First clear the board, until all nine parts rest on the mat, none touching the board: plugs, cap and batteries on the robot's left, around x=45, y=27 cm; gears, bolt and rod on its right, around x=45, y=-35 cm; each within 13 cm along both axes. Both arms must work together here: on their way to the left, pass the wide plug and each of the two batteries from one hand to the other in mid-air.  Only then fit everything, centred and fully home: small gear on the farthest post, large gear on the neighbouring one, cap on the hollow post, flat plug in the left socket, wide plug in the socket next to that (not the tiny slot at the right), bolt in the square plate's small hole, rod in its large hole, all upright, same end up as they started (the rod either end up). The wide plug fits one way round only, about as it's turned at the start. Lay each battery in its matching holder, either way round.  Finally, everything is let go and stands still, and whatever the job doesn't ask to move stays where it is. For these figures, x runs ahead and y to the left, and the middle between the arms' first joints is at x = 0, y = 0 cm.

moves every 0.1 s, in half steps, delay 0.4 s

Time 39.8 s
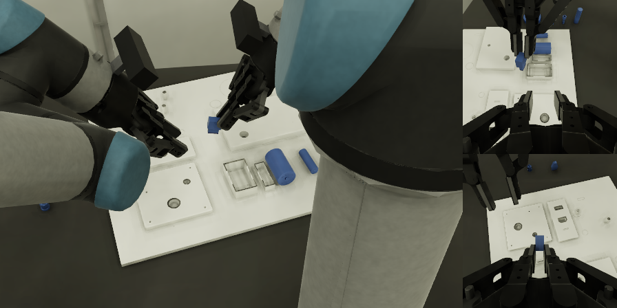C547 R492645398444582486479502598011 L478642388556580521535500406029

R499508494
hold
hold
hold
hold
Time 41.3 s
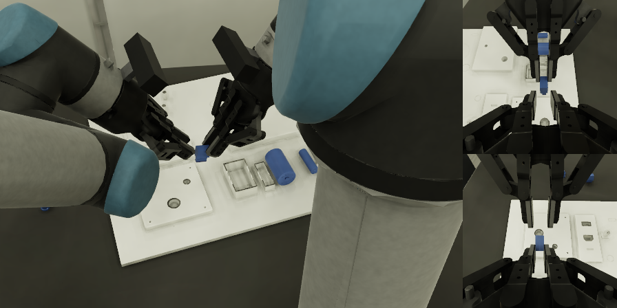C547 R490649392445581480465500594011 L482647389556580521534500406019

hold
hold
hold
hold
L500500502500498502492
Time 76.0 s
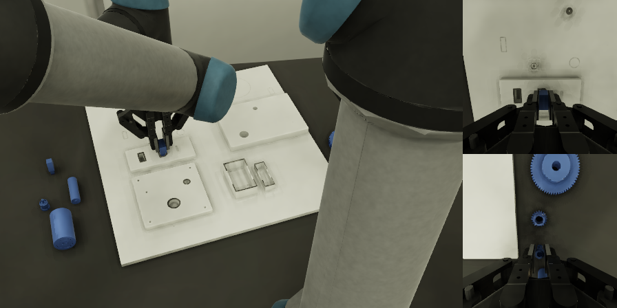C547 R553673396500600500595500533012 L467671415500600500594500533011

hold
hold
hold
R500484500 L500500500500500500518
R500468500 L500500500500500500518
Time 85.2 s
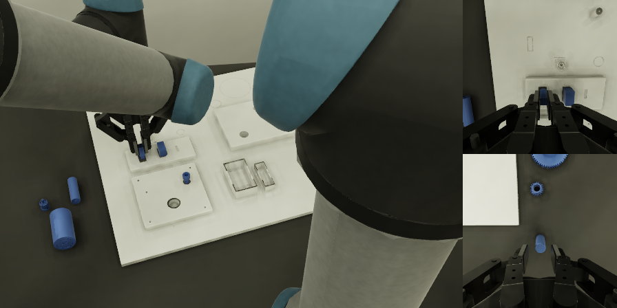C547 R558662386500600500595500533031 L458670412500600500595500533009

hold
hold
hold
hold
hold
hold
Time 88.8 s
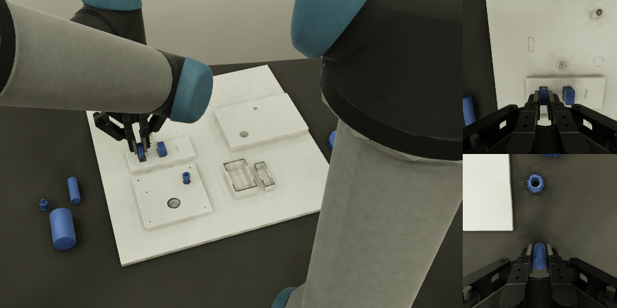C547 R558674386500600499595501533015 L458669412500600500595500533009

L500516498
L500514498
L499514496
L500500500500500500491
hold
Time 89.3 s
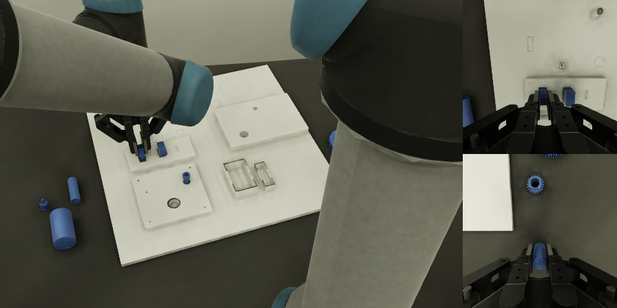C547 R558673386500600499595500533015 L458670412500600501595500533009

L500510498
L500510498
L498508498
L500506498
L500506498
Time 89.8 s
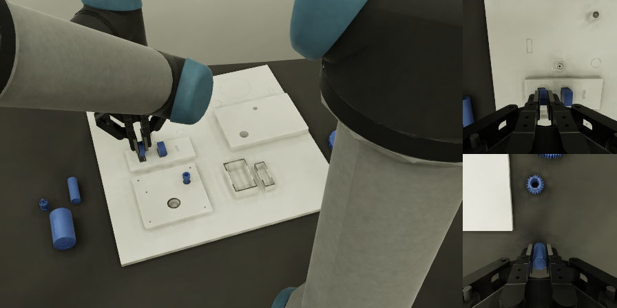C547 R558673386500600499595500533015 L459669412501600501595499533009

L500504500
hold
hold
hold
hold
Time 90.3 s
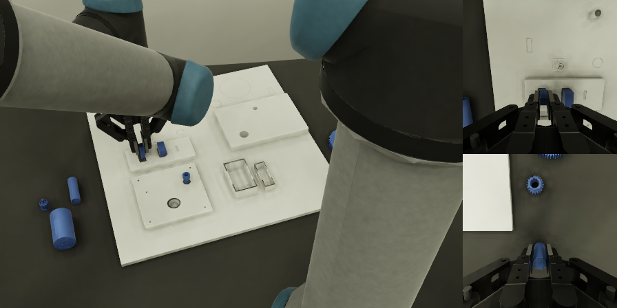C547 R558673386500600499595500533015 L459670412500600501595499533009

L498496500
L498490498
L496490497
L496490497
L498496500
L498498500
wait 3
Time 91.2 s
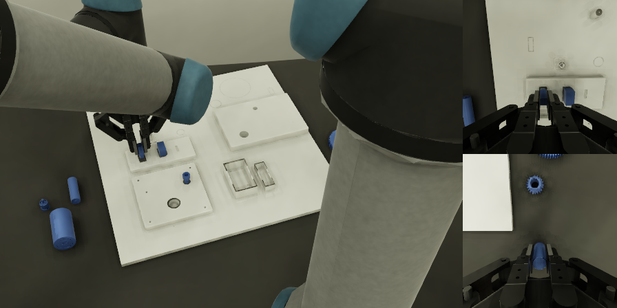C547 R558673386500600499595500533015 L458670412500600501595500533009

hold
L500500498
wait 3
L500500498
L500502498
L502504498
L502506498
L502508498
L500510498
L500510498
L500512498
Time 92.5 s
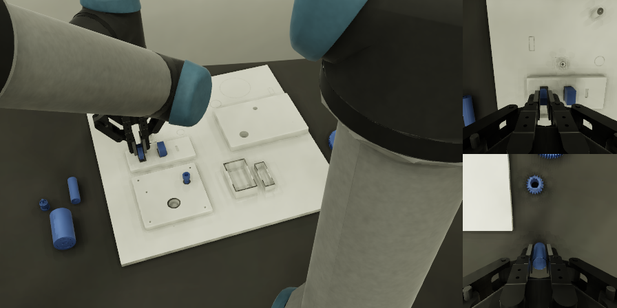C547 R558673386500600499595500533015 L458670411500600501595499533009

L500512498
L500514500
L500512498
L500510498
L500506498
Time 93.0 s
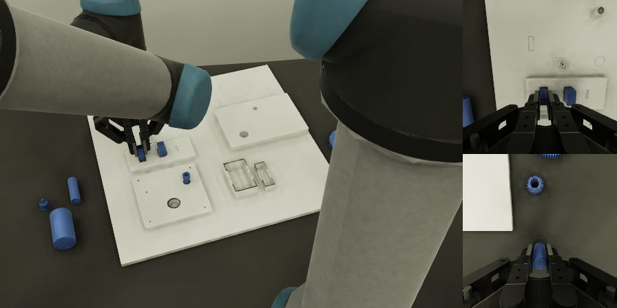C547 R558673386500600499595500533015 L458671411501600501595499533009

L500506500
L500506500
hold
hold
hold
R498486500 L500500500500500500516
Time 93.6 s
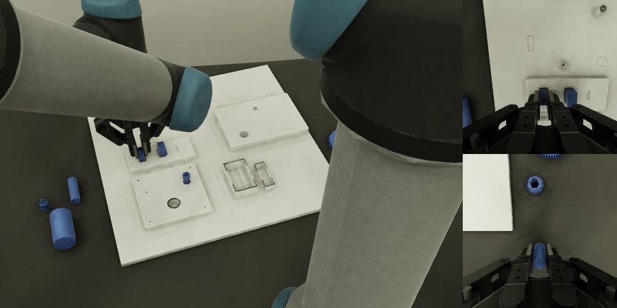C547 R558673386500600499595500533015 L458672411500600501595499533009

R498472500 L500500500500500500516
R469448500 L500484500500500500516
R441436500 L500466500500500500507
R396448501 L477448483
R371470500 L454440468
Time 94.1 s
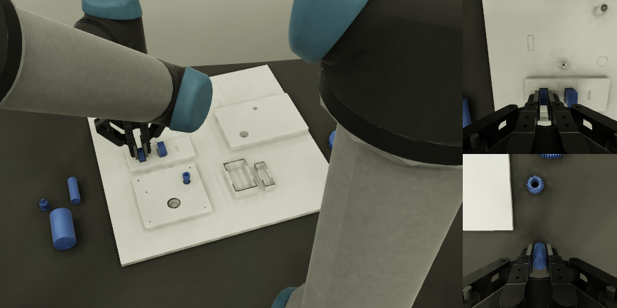C547 R558671386500600499595500533015 L458672411500600501595499533018

R353488500 L412458441
R353492498 L387478426
R353496498 L371500414
R354498496 L370504416
R353498498 L392522429
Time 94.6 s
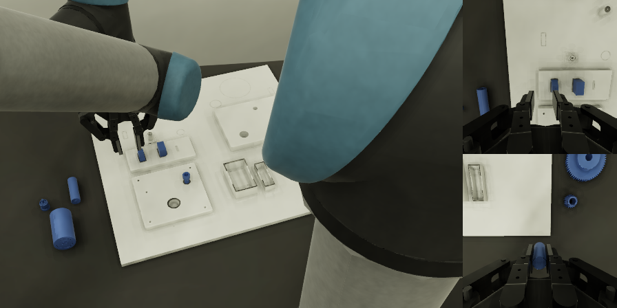C547 R536661386500600500595500532015 L451663406500600500595500533025

R353498498 L410532441
R353500498 L452534468
R352502496 L475528485
R368516495500500500490 L496514497
R387530495 L498506498
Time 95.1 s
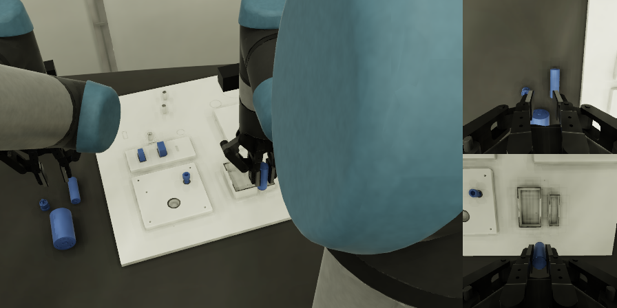C547 R503660386500600500595500532015 L424667388500600500595500533025

R431542496
R462544498
R488536498
R493528496
R497518495
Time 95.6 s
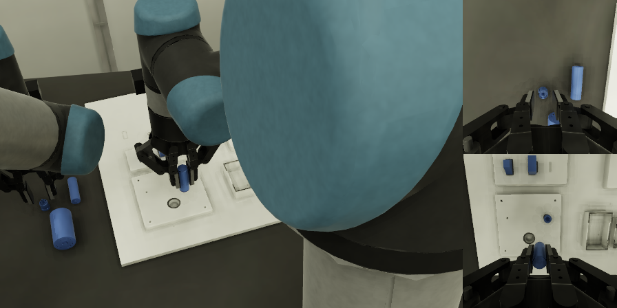C547 R475663386500600500595500532015 L421671386500600501594500533025

R499516496
R499510494
R499508494
R499506494
R499506494
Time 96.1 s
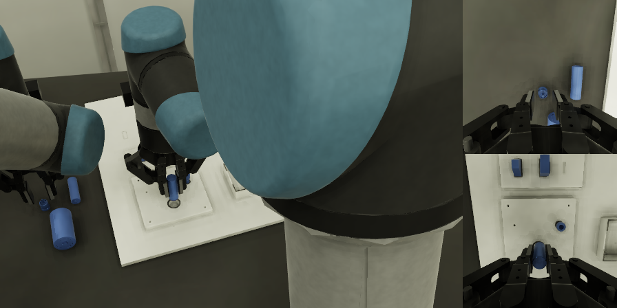C547 R474668387500600501595500532015 L421671386500600501595499533025

R499506494
R499504496
R498504498
hold
hold
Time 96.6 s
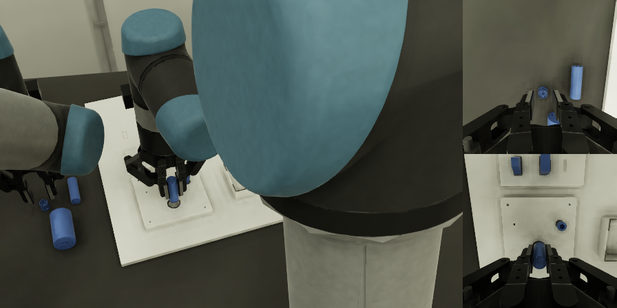C547 R474668386500600500595500532015 L421671386500600501595499533025

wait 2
L500504500498500502500
L500510500
R500502498 L500512500
L500514502
R500502498 L500512500
R500504498 L500514500
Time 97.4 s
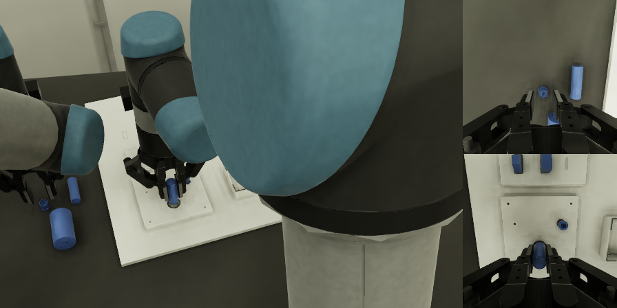C547 R474669386500600500595500532015 L421671386500600500595500533025

R500506498 L500512498
R500506498 L500514500
R500504498 L500512498
R500504498 L500512500
R500506498 L500508498
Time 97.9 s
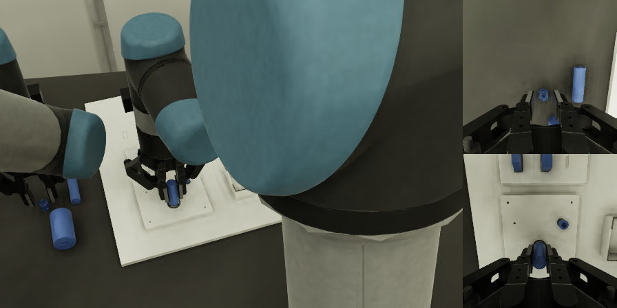C547 R474670385500600500595500532015 L421673386500600500595500533025

R500508500 L500508500
R500508500 L500506500
R500508500 L500506500
R500504500 L500504500
L500504500
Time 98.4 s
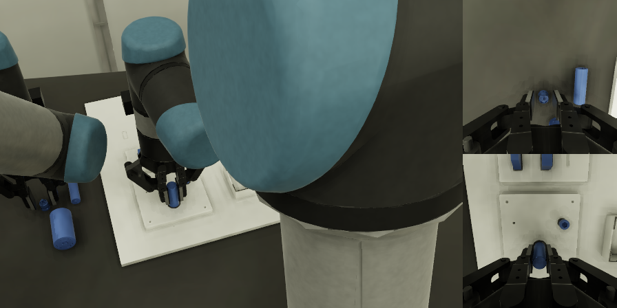C547 R474671385500600500595500532015 L421675386500600500595500533025

L500504500
L500504500
hold
hold
hold
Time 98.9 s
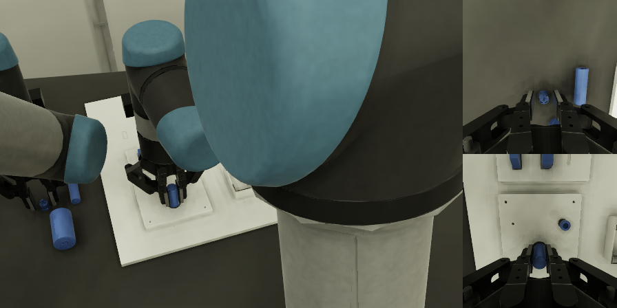C547 R474672385500600500595500532015 L421675386500600500595500533025

hold
R500500500500500500533 L502500500500500500475
R500500500500500500533 L502500500500500500475
R500486500500500500533 L500498500500500500477
R500472500500500500521 L500500500500500500488
R504438503502500500509 L500500500500500500488
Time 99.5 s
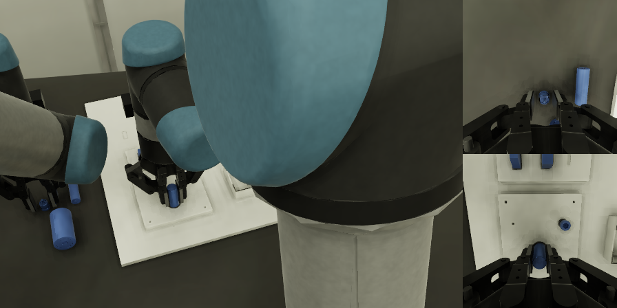C547 R474672385500600500595500532015 L421676386500600500595500533023

R505412505 L500500500500500500488
R542416525 L500486500
R575436542 L500472500
R612472562 L514446513
R621490566 L527430526
